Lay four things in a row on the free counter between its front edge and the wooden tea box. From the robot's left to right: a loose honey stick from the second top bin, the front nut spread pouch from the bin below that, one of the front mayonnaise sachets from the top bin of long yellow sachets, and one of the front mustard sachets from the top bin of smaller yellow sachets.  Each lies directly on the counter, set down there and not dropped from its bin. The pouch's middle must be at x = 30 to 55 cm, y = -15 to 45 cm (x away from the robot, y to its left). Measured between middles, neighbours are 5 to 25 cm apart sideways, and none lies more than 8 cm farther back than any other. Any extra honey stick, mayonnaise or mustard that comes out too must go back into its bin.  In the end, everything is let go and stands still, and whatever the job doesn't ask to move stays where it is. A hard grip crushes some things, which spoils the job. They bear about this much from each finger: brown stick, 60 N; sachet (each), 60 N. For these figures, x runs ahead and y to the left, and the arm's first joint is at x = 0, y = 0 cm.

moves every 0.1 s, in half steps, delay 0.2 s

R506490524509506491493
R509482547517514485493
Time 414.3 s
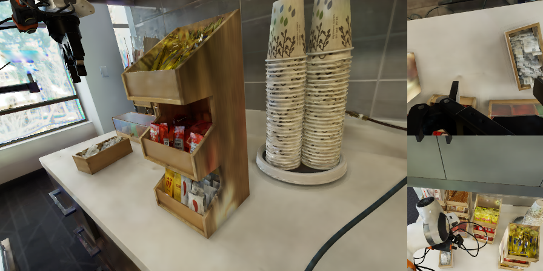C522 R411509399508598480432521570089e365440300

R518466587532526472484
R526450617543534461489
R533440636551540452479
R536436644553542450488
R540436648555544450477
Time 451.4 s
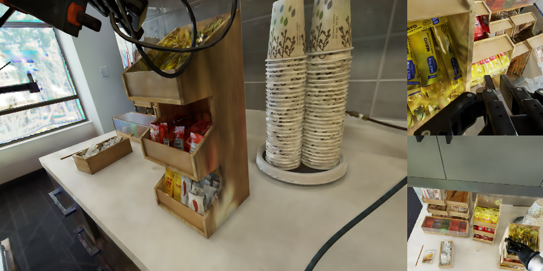C522 R472486359505549587417453531016e372473234

R513474485506488496500
R499474490502492494500
R493476492500492494500
R493476492500494494500
R493476492500494494500
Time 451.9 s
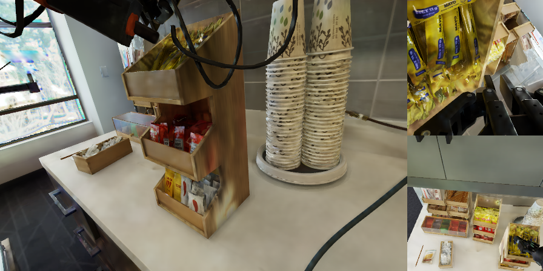C522 R480485355496540591417448520016e383479231

R495480492500496494500
R498488494
R500498496
R502504498
R502508498
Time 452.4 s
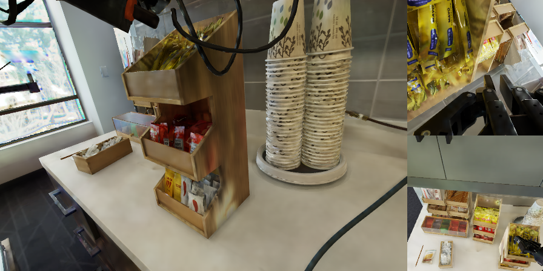C522 R479481355495539592415450516016e383478231

R502506498
R500504498
hold
hold
hold
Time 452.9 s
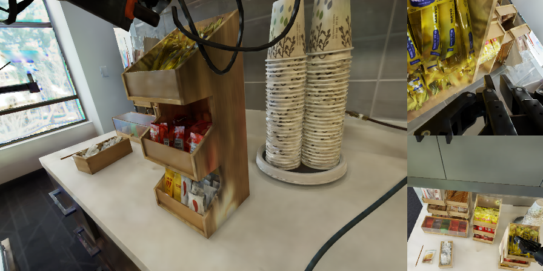C522 R479482354495541591415451517016e382477231

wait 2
R502516506
R507530512502498500500
R513544517
R519552521
R519538521502498498500
R520532525
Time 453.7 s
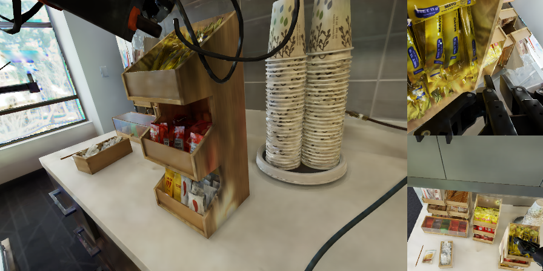C522 R478484355494542591415451517016e382477232

R522526525
R522528525
R521522521
R517520521
R516516523
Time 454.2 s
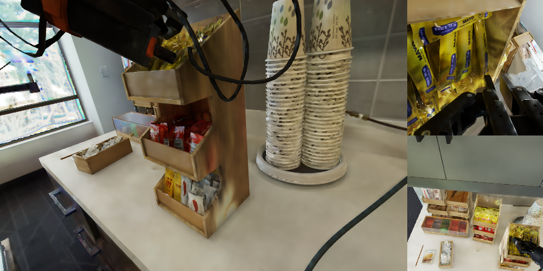C522 R480491357493542591414451516016e385477232

R514516523
R514516525
R512516527
R514512523
R513508519
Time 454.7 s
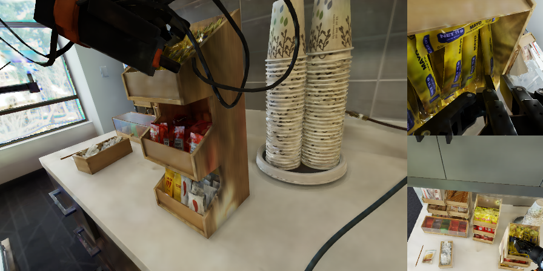C522 R480494359493542591414451516016e386477232

R511506517
R511506517
R511506517
R509506515
R503506510
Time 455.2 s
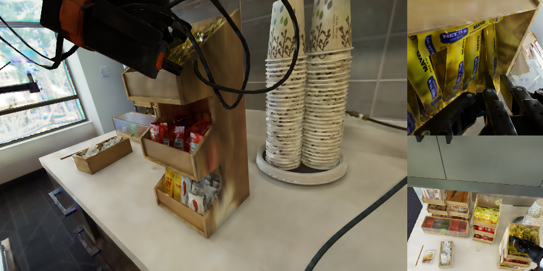C522 R481494360494541591414451516016e387477233

R502502504
hold
R500500496
R500498496
R500498496
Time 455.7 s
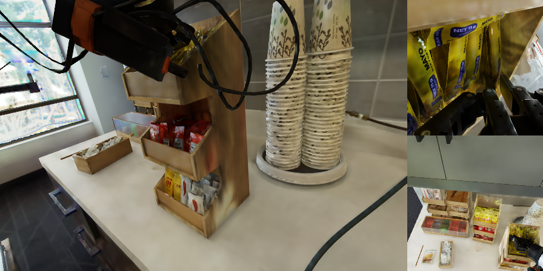C522 R482495362494541591414451516016e389477233

R500498496
R500496496
R498496496
R498496498
hold
hold
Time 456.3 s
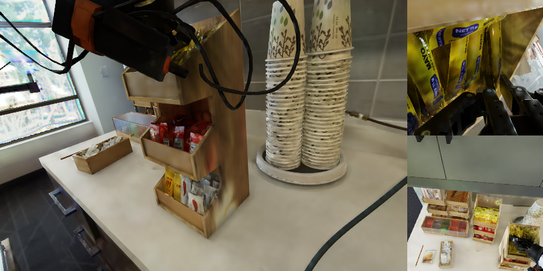C522 R482495362494541591414452516016e389478233

hold
hold
hold
R498500500500500500484
R498500500500500500484
R500500500500500500488
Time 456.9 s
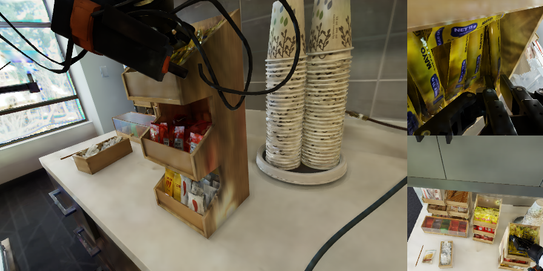C522 R482495362494541591414451516014e389478232

R498502500500500500492
R498502500500500500493
R500502500500500500493
hold
hold
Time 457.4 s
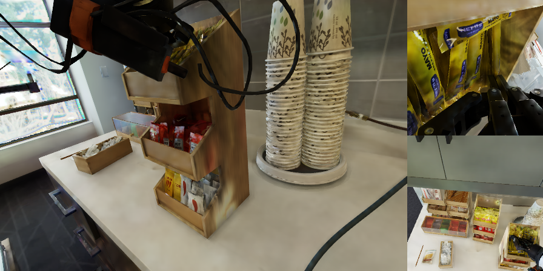C522 R482494362494540591414451516007e389478232

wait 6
R506492500
R510482499
R518466507
R525452512
R514434505
R501424492
R485426481
R474430470
R478450473
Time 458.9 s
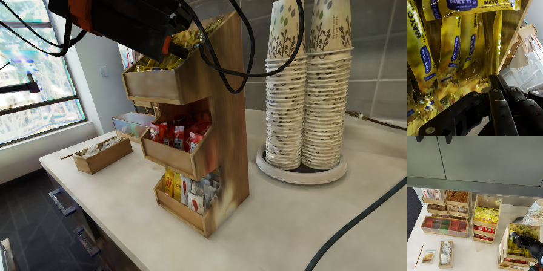C522 R483488362494539592414452515004e390478233

R485466479
R489476487
R491480493
R492480495
R494482494
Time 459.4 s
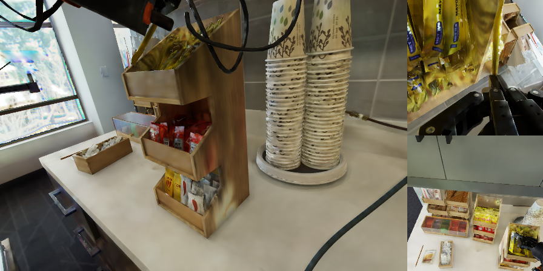C522 R481482359495541591414452517004e386477232

R498486496
R500492498
hold
hold
hold
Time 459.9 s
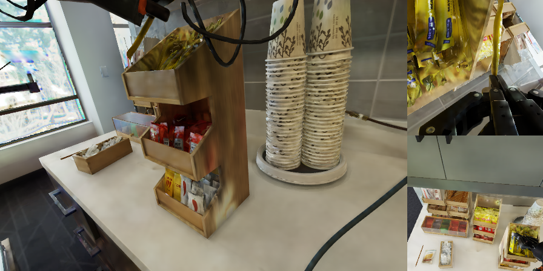C522 R480480359494540592414451515004e386477233

hold
R502504500
R502504500
hold
hold
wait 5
